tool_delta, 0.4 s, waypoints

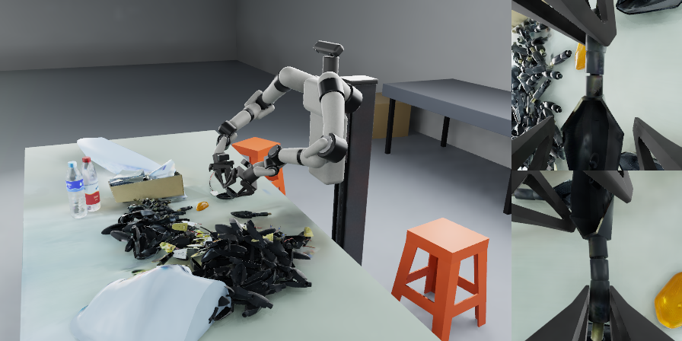R -125 741 1859, 21 77 -60, -96 6 -27, 16. L -95 736 1787, -72 67 16, 69 68 24, 64. Camera 830, 0 34 94, 100 0 0

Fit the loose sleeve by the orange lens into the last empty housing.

R501498502499500501484 L497499483500500500506
